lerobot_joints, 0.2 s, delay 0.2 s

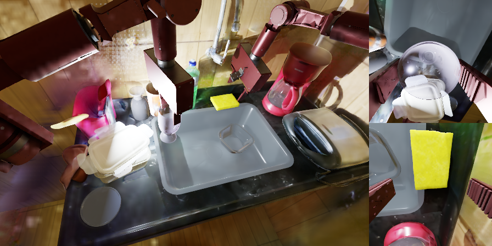R joints 39 72 -29 -48 117 73 -76, 768 -319 90, 18 7 -98, 96 18 19, 91. L joints -29 105 -20 -58 -85 105 -7, 580 -34 163, 2 -6 -100, -91 -41 1, 66. Base. Head -8 48. Camera 221 -4 529, 65 -13 -75, -13 -99 7
{"right_j1.pos": 39.5, "right_j2.pos": 72.1, "right_j3.pos": -29.2, "right_j4.pos": -48.1, "right_j5.pos": 117.1, "right_j6.pos": 72.7, "right_j7.pos": -76.3, "right_grip.pos": 99, "left_j1.pos": -29.1, "left_j2.pos": 104.9, "left_j3.pos": -19.8, "left_j4.pos": -57.8, "left_j5.pos": -85.2, "left_j6.pos": 104.9, "left_j7.pos": -6.9, "left_grip.pos": 72, "forward.pos": 0.0, "left.pos": 0.0, "turn_left.pos": 0.0, "pan.pos": -8.5, "tilt.pos": 48.5}

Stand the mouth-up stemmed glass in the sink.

{"right_j1.pos": 39.5, "right_j2.pos": 72.1, "right_j3.pos": -29.2, "right_j4.pos": -48.1, "right_j5.pos": 117.1, "right_j6.pos": 72.7, "right_j7.pos": -76.3, "right_grip.pos": 100, "left_j1.pos": -24.2, "left_j2.pos": 108.5, "left_j3.pos": -14.4, "left_j4.pos": -64.2, "left_j5.pos": -83.2, "left_j6.pos": 99.7, "left_j7.pos": -29.4, "left_grip.pos": 55, "forward.pos": 0.0, "left.pos": 0.0, "turn_left.pos": 0.0, "pan.pos": -8.4, "tilt.pos": 48.5}
